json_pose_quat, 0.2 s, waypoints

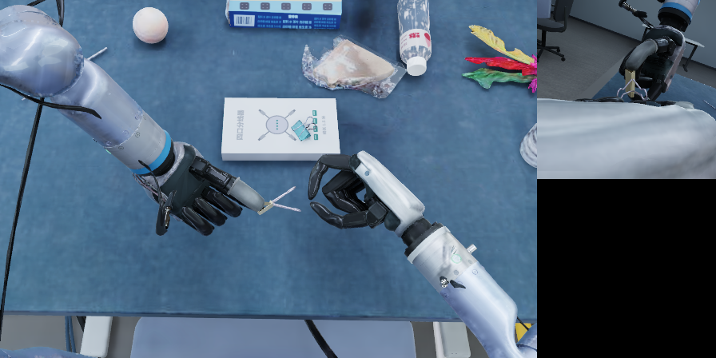R 271 -35 150, -25 97 -6, 92 26 29, 3, tips -10 105 93, -33 115 123, -33 76 79, -49 76 68, -62 75 55. L 261 28 150, -19 -98 -7, 30 1 -95, 31, tips 5 96 111, 24 124 139, 30 74 94, 41 75 75, 56 74 64. Camera -4 2 715, 47 2 -88, 5 -100 0
{"right": {"position": [0.271, -0.035, 0.150], "rotation": [0.473, -0.354, -0.638, -0.494], "gripper": 0.003, "thumb": [-0.010, 0.105, 0.093], "index": [-0.033, 0.115, 0.123], "middle": [-0.033, 0.076, 0.079], "ring": [-0.049, 0.076, 0.068], "little": [-0.062, 0.075, 0.055]}, "left": {"position": [0.261, 0.028, 0.150], "rotation": [0.034, 0.176, 0.711, -0.680], "gripper": 0.031, "thumb": [0.005, 0.096, 0.111], "index": [0.024, 0.124, 0.139], "middle": [0.030, 0.074, 0.094], "ring": [0.041, 0.075, 0.075], "little": [0.056, 0.074, 0.064]}}

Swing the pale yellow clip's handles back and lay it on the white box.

{"right": {"position": [0.276, -0.030, 0.152], "rotation": [0.474, -0.352, -0.638, -0.494], "gripper": 0.002}, "left": {"rotation": [0.034, 0.177, 0.711, -0.680], "gripper": 0.016, "thumb": [0.005, 0.096, 0.112]}}
